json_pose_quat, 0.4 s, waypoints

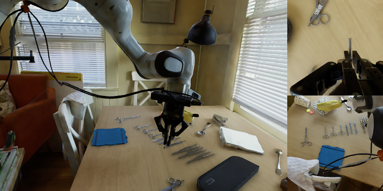R 603 -92 90, -25 -16 -95, -61 79 2, 7. Camera 252 -579 432, 43 86 -27, 90 -44 3
{"arm": {"position": [0.603, -0.092, 0.090], "rotation": [0.146, 0.320, -0.935, 0.037], "gripper": 0.007}}

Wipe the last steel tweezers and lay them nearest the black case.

{"arm": {"position": [0.658, -0.127, 0.079], "rotation": [0.132, 0.195, -0.972, 0.024], "gripper": 0.000}}
